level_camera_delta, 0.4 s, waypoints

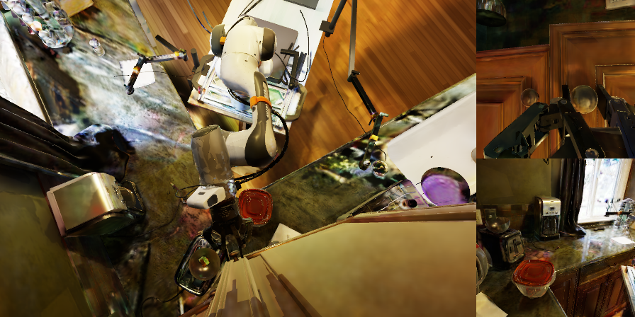R -10 799 -77, 21 42 -88, 97 0 23, 31. Camera 1396, 0 97 23, 100 0 0

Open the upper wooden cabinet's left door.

R491499572497519500469
